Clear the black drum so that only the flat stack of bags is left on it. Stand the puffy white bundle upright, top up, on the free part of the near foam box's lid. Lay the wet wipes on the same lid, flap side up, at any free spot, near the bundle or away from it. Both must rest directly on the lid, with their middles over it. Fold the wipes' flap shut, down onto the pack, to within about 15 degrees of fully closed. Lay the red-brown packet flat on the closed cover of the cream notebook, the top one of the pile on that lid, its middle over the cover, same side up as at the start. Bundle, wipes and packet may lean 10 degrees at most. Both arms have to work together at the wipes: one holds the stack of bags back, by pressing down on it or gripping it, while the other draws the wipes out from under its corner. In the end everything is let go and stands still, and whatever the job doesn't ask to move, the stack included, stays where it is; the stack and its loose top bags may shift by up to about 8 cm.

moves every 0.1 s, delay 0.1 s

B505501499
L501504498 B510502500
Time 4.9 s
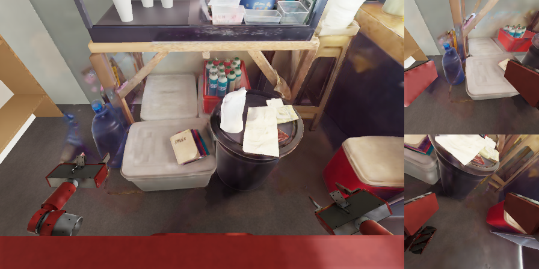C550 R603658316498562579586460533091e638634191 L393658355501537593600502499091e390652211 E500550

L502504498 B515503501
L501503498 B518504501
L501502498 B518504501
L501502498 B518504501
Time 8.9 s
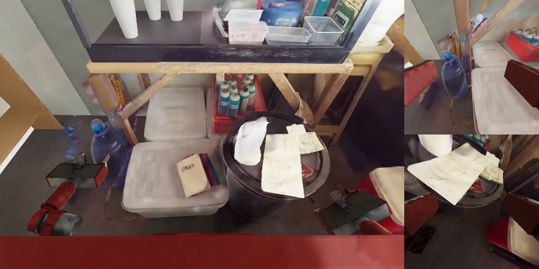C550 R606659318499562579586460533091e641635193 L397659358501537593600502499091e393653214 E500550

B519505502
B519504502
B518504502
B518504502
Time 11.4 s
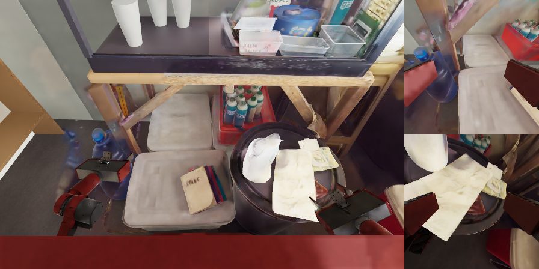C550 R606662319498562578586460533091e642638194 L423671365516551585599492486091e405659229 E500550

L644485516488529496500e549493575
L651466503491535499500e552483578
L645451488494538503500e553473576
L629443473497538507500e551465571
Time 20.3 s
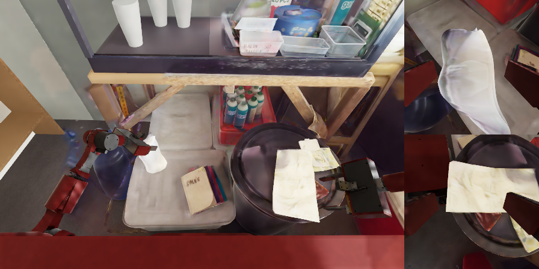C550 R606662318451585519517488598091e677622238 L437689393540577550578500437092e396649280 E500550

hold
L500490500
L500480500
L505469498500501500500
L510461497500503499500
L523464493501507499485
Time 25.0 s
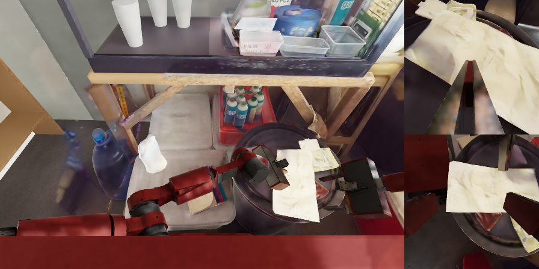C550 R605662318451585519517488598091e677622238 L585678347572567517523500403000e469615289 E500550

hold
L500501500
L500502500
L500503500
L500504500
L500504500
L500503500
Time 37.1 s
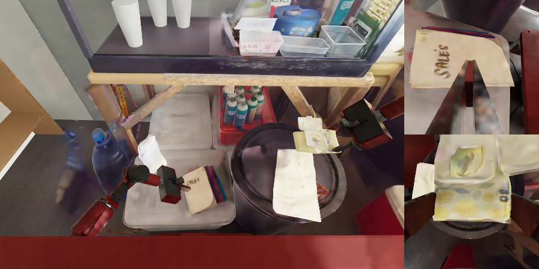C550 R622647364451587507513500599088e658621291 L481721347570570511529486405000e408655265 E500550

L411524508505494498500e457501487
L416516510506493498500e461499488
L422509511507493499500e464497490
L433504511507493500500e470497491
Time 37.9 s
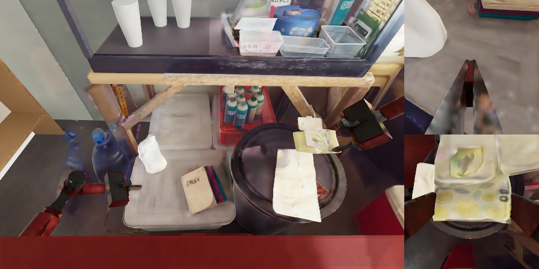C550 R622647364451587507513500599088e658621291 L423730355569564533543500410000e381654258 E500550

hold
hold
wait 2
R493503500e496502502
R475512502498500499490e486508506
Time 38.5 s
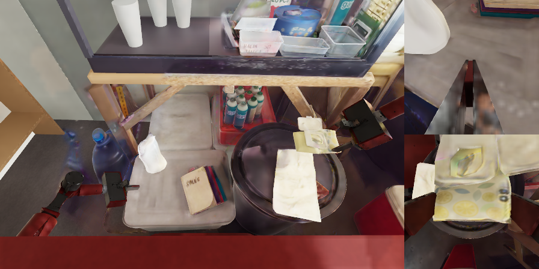C550 R622647364451587506513500599088e656621291 L421730355569564534543501410000e380654257 E500550

R451524503495499497490e472514512
R427531501495499496490e457520515
R406534497495499496490e444525515
R391533491496498496490e434526513
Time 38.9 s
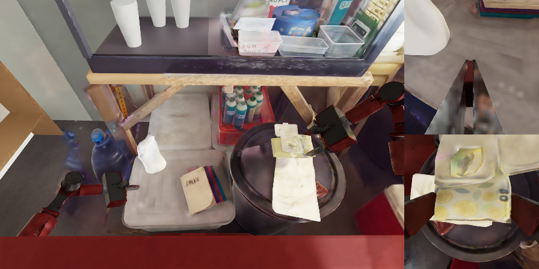C550 R598658364455589501513506599088e643628296 L421730355569564534543501410000e380654257 E500550

R378527483498498497490e425525509
R370518474501498498490e421523502
R371508466503498500490e420518497
R373496459504498502490e420514491
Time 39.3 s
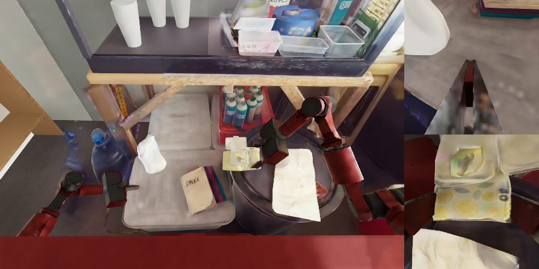C550 R546668356459591499513507599088e612637298 L421730355569564534543501410000e380654257 E500550

R385486457504499504490e425508488
R400481457504500505490e434504485
R417477460504500505490e445500485
R441479468503500505490e460499487
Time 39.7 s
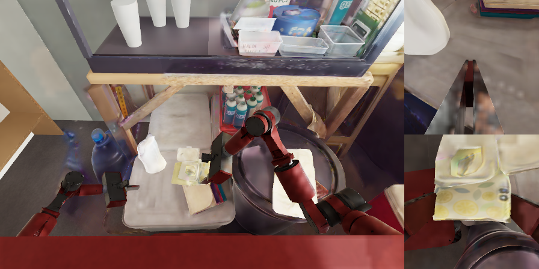C550 R500662338454589504512502599088e583641293 L421730355569564534543501410000e380654257 E500550

R465486480502500503490e477499492
R487495493e491499497
R497499499
hold
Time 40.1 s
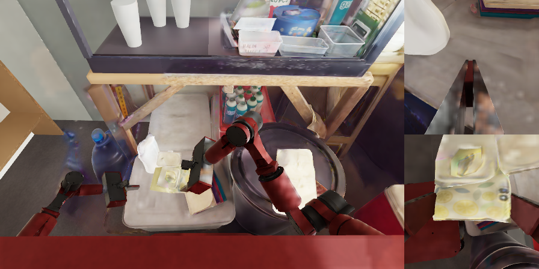C550 R487658331451587506512500599088e573641290 L421730355569564534543501410000e380654257 E500550

hold
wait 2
R498502501e500501499
R492506503499500501490e497500499
R483513504498499502490e494500498
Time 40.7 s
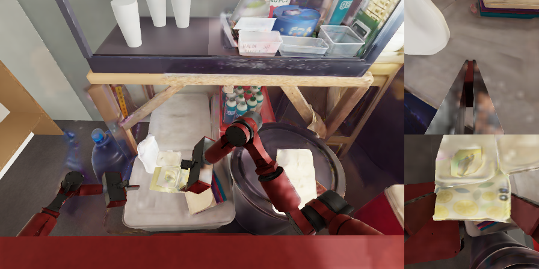C550 R486658332451587506513501599088e573641290 L421730355569564534543501410000e380654257 E500550

R475519506498498503490e491499497
R470525507497498504490e489498497
R467532507497499504490e487498496
R465538506498499503490e484497495
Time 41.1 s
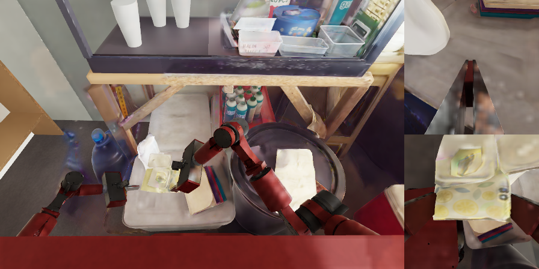C550 R475668335447585502510504599088e569640289 L421730355569564534543501410000e380654257 E500550

R467544505498499502490e482496495
R468548503498500502490e482495495
R472553501e482495494
R478554499e482495494
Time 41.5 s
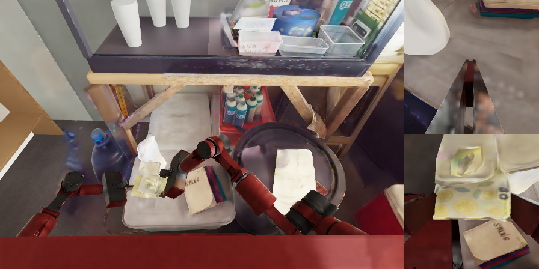C550 R461688337444583499509507599088e561638287 L421730355569564534543501410000e380654257 E500550

R484556497500501499490e483495493
R489555495501502498490e483495493
R496553494502502497490e485495493
R500548492503501496490e487495494
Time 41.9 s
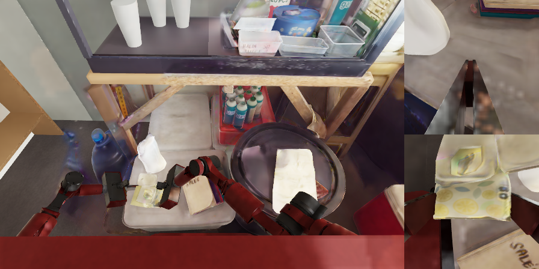C550 R456712335445584501511506599088e554636284 L421730355569564534543501410000e380654257 E500550

R503541492503501496490e488496495
R505532494502501497490e490496496
R504523495502501497490e492497497
R503513497e496498499
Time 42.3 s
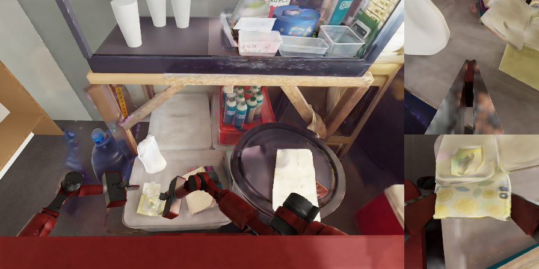C550 R457729332450587505513501599088e550635282 L421730355569564534543501410000e380654257 E500550

R501505499e498499500
hold
hold
hold
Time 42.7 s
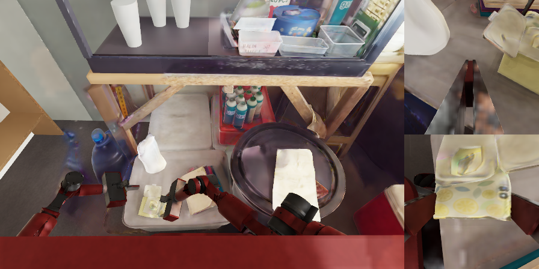C550 R458731331451587506513501599088e549634281 L421730355569564534543501410000e380654257 E500550

hold
R500501500 L506501501
R500503500 L511503501
R500504500 L514503500
R500503500 L514503501
R500503500 L513503501
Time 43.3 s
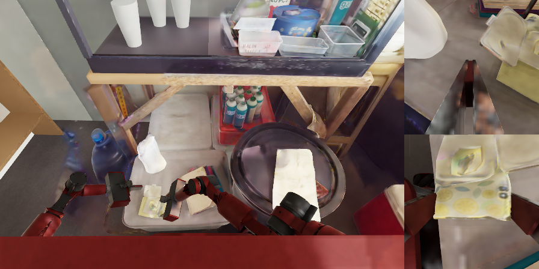C550 R458732332451587506513500599088e548633281 L426731355569564534544501410000e383655258 E500550

R500503500 L509502501
R500502500 L508497500
R500503500 L509492500
R500503500 L509490500
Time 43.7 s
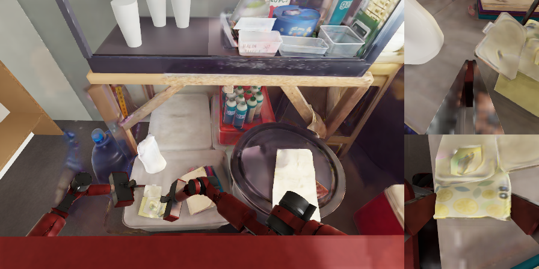C550 R458733332451587506513500599088e547633282 L430731356569564534544501410000e385655257 E500550

R500503500 L510490499
R500503500 L510490499
R499502500 L509492499
L504492495
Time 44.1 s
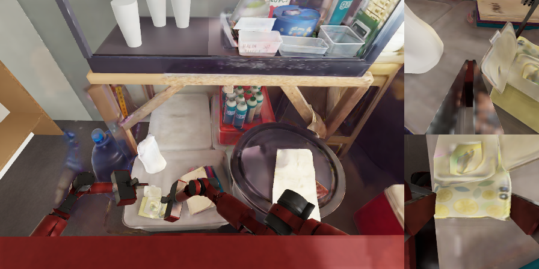C550 R458734332451587506513500599088e546631282 L433727355569564534544501410000e387656255 E500550

L501490492
L501491490
L501491490
L500491489
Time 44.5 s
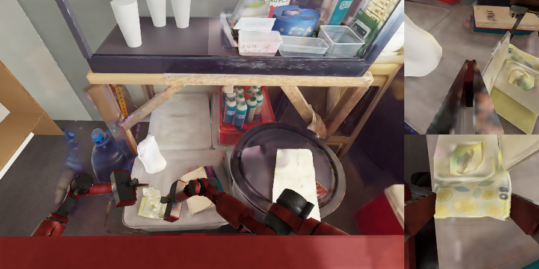C550 R458734332451587506513500599088e545631282 L435722352569564535544501410000e387657251 E500550

L500491489
L500491490
R500500500500500500514 L501496488
L501501486
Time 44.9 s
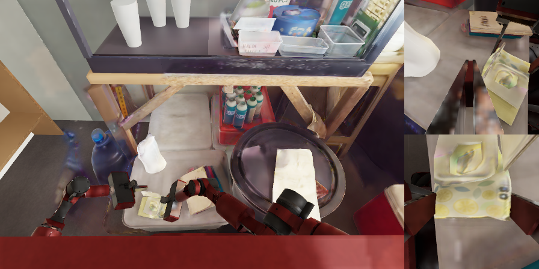C550 R458734332451587506513500599089e545631282 L435718348569564534544501410000e387657245 E500550

L501502486
L501502486
L502503485
L502503485
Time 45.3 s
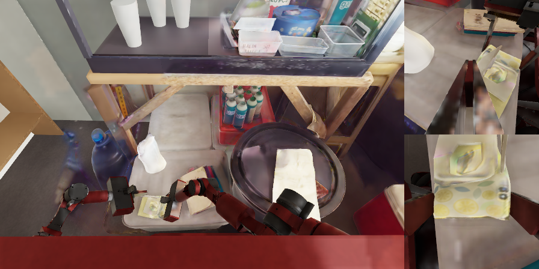C550 R458734332451587506513500599094e545631282 L436719342569564534543501410000e387658240 E500550

L501502489
L502507492
L503511494
L503512493
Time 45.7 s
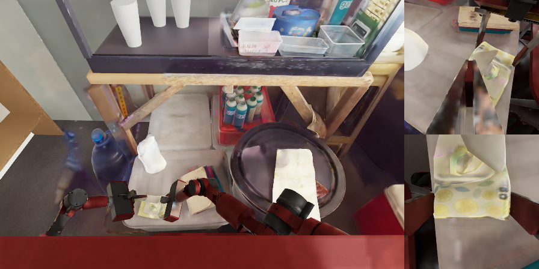C550 R458734332451587506513500599094e545631282 L436721338569564534543501410000e388658236 E500550

L503511493
L503509495
R500495500 L502504498
R500489500
